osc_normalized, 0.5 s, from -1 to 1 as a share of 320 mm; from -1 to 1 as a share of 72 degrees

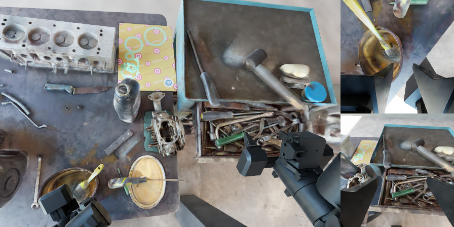R 350 -304 286, 77 2 -64, 3 -100 1, 86. L 178 159 104, 19 11 -98, -87 -43 -22, 34. Camera 298 -19 696, 25 -14 -96, -4 -99 14

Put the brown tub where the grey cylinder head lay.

[0.000, 0.000, 0.000, 0.000, 0.000, 0.000, -1.00, 0.007, 0.034, -0.073, 0.000, 0.004, -0.029, 0.19]
